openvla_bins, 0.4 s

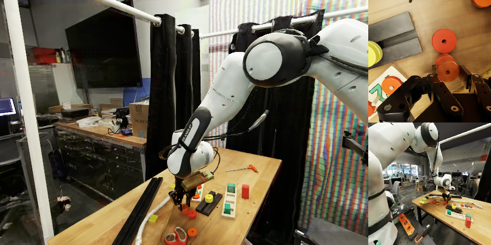R 1 364 779, 4 97 22, -80 16 -58, 36. Camera 561, -5 -97 -22

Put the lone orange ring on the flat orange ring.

128 128 128 128 128 128 63
